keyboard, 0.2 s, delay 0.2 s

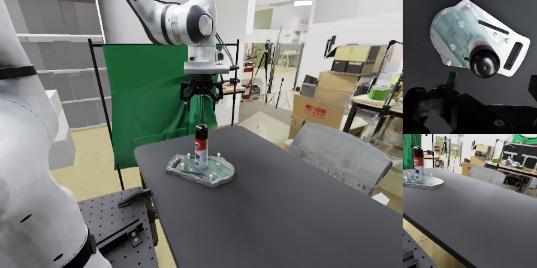R 0 226 670, 0 100 0, -100 0 -5, 87. Camera 491, 0 43 90, 100 0 0

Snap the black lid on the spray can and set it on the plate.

-
